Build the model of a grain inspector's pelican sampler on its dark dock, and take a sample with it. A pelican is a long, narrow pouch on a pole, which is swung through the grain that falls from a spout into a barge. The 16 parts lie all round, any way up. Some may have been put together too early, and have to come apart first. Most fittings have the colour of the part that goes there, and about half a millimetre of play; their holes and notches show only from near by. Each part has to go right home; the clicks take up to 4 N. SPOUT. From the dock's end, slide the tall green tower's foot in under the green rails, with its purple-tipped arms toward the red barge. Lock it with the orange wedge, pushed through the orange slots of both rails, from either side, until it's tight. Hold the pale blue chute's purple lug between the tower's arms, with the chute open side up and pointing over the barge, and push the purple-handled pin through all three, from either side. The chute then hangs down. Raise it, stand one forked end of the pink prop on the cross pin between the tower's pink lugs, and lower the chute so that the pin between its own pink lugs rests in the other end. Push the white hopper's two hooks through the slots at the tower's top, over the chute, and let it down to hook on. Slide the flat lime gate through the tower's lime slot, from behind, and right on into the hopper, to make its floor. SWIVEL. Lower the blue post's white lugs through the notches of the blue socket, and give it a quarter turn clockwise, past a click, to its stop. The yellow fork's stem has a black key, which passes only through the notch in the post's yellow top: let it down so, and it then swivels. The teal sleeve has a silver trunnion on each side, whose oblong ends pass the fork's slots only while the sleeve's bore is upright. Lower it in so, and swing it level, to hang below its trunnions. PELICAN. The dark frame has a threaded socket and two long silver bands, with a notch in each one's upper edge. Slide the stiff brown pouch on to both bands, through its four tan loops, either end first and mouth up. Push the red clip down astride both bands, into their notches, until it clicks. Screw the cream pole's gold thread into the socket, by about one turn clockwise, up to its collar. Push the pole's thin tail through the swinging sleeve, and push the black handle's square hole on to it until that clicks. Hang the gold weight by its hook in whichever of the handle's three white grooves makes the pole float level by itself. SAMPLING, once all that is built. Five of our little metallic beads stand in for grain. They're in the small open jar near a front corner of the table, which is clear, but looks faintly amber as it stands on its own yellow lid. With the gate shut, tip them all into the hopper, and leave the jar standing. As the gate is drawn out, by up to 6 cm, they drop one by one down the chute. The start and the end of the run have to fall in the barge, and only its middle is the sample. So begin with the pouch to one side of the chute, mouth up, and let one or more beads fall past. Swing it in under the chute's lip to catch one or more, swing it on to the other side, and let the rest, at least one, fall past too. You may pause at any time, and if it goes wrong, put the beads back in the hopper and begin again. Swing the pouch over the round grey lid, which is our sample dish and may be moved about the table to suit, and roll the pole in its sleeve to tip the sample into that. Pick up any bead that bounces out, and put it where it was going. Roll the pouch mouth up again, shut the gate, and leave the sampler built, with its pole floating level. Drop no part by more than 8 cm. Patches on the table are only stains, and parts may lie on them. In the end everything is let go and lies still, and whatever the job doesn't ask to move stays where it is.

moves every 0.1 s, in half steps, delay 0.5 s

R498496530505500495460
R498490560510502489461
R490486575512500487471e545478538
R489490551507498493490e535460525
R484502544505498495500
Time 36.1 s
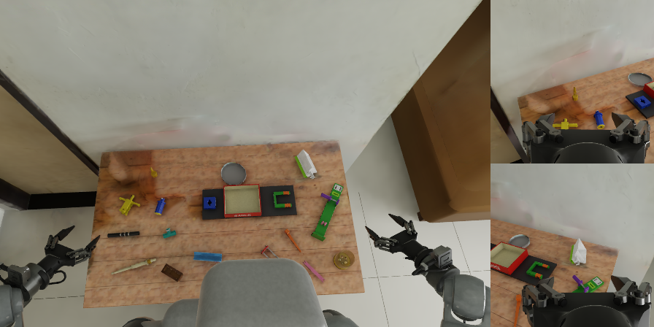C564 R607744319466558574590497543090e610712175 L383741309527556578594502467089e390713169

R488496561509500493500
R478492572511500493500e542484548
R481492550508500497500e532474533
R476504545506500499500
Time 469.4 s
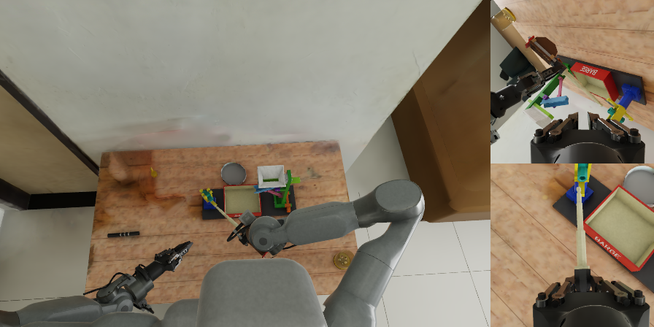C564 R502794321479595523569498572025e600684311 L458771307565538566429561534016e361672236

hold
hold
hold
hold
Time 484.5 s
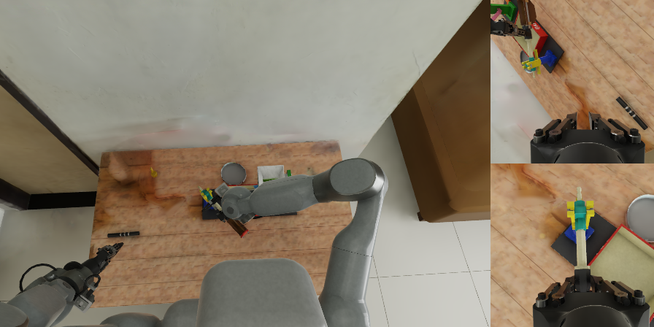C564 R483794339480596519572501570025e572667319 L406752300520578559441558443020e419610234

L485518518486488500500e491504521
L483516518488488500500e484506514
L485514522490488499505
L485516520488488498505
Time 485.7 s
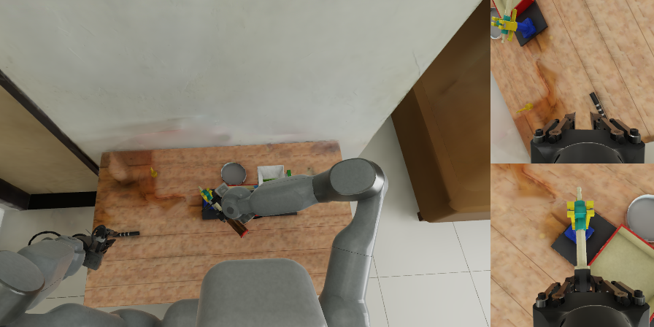C564 R483794339480596519572501570025e572667319 L396763309506592539465538414024e416613250

L483516522488488500500
L483516522488488500500e486518530
L483518520488488500500e482520530
L485520522490486499500
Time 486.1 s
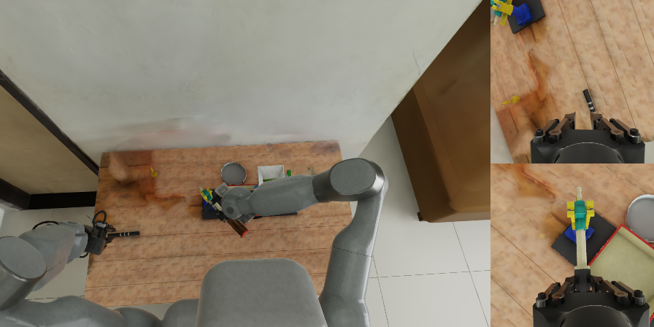C564 R483794339480596519572501570025e572667319 L393766313504595530475530408024e414615256

L485520522490486499500
L483520520488488500500
L488514516492492501500
L488516516494492499500
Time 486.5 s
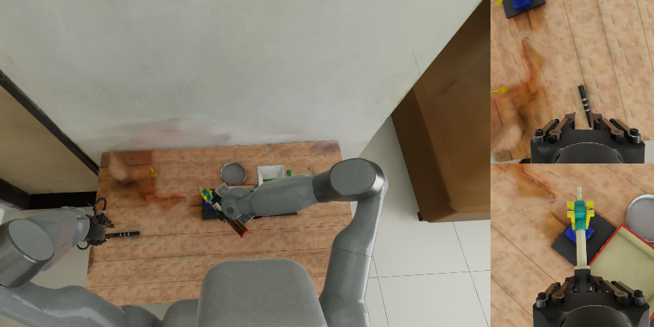C564 R483794339480596519572501570025e572667319 L390770316501598521484521404024e412618264

L488522513494492499500
L488526515492492501500
L490526515492490501500
L490526517492490499500
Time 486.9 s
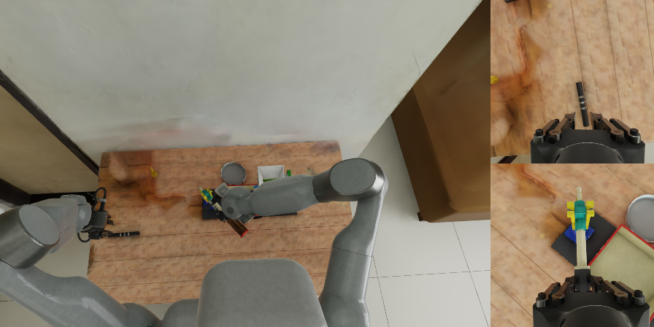C564 R483794339480596519572501570025e572667319 L387774319500599513493513401024e411622271

L488526515492490499500e480528526
L490518511496494499500
L497518510
L497524506498498500500
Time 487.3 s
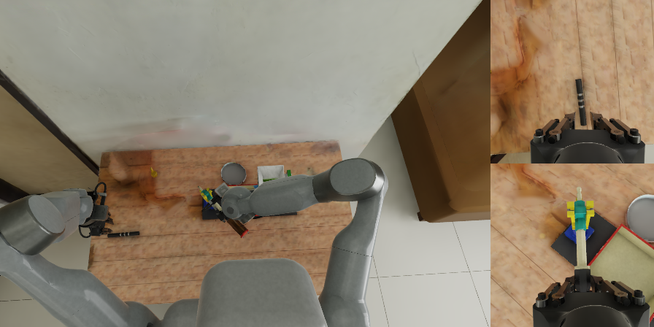C564 R483794339480596519572501570025e572667319 L385778321500600508500508400024e409627277

L497530504
L497530506498498500500
L497530506498496500500
L497530506
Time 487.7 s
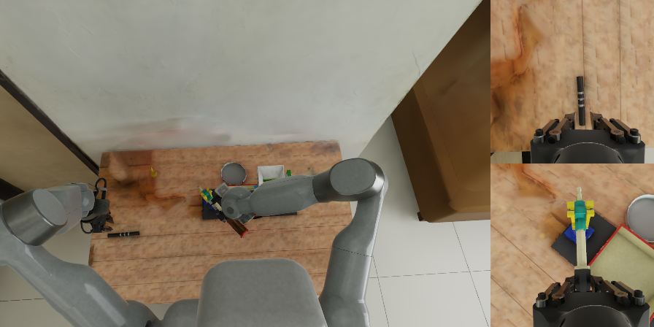C564 R483794339480596519572501570025e572667319 L383782323500600504505504400024e407631281

L497530506498498500500
L497526504
L497524504
L499522504
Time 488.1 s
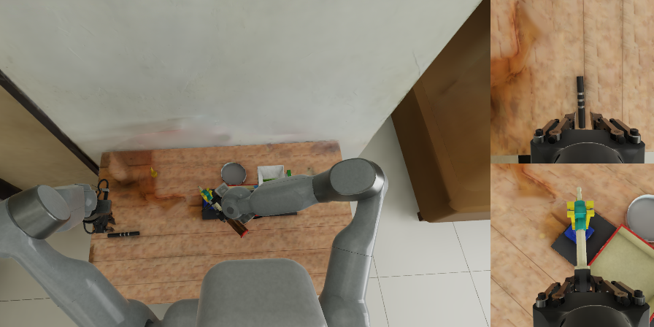C564 R483794339480596519572501570025e572667319 L383788323500600502506502400024e405635285

L500522502
L500520502e485516504
L500518502e486514502
L502514502
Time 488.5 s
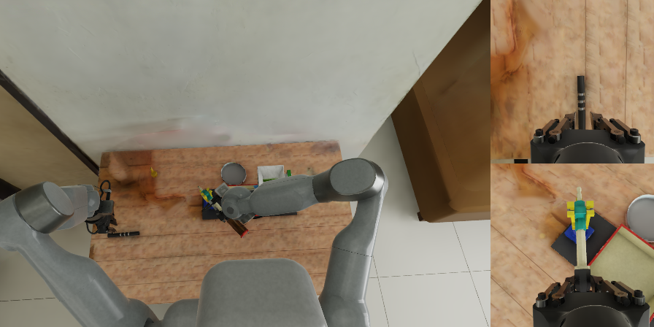C564 R483794339480596519572501570025e572667319 L382793324501600501508501400024e404640288

L500512502
L500512502
L500512502
L500512502
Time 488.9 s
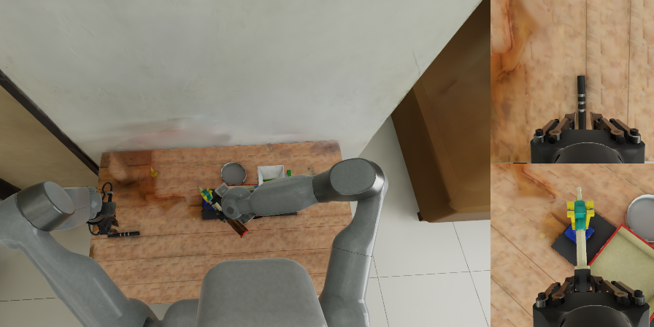C564 R483794339480596519572501570025e572667319 L382798324501600501508501400024e402643290

L500512502
L500510502
L500510502
L498510502
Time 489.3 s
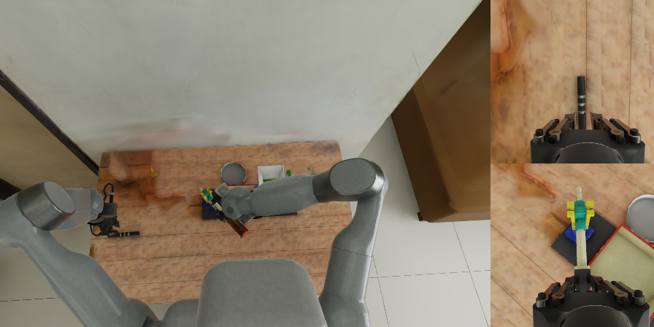C564 R483794339480596519572501570025e572667319 L382800324501600501508501400024e401645291

L498510502
L499510504
L499512504
L500512502
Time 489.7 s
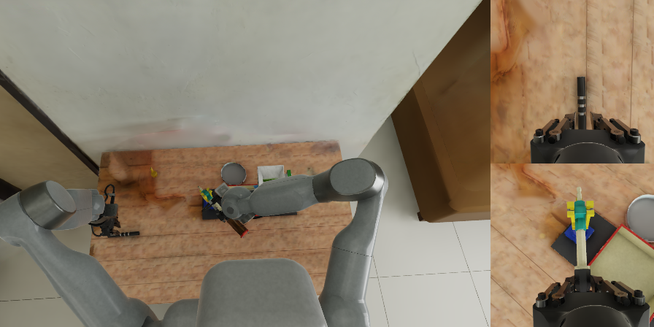C564 R483794339480596519572501570025e572667319 L382802324501600501508501400024e401646292

L500508500
hold
hold
hold
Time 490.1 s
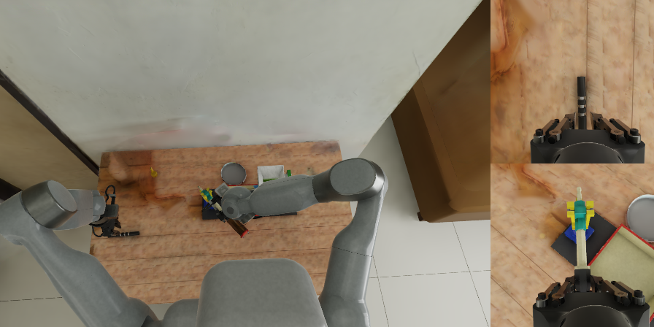C564 R483794339480596519572501570025e572667319 L382804324501600501508501400024e400648293

hold
L500510502
L500520502498498502500
L500524500
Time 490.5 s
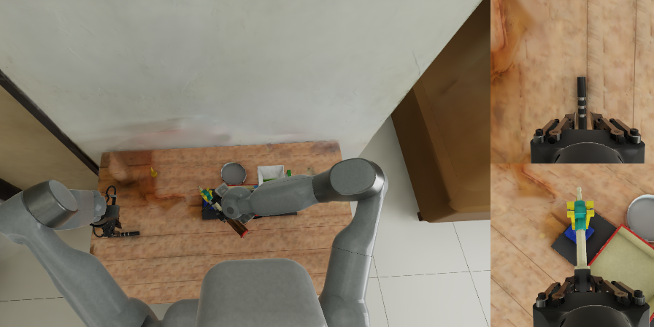C564 R483794339480596519572501570025e572667319 L382805324501600501508501400024e400649293

L500522502
L500518502
L500516500
L500514500
L500512500
L500512502
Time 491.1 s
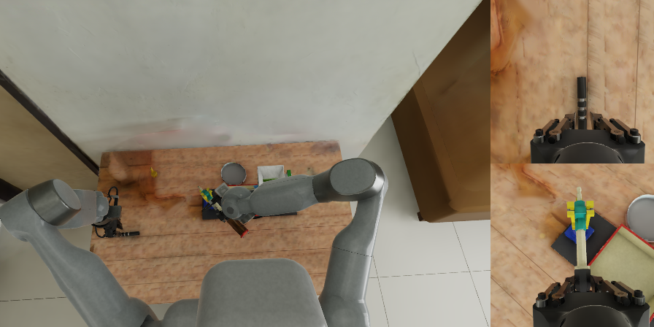C564 R483794339480596519572501570025e572667319 L382809324500600500508500400024e400652295

L500512502
L500510500
L500510500
L502510500
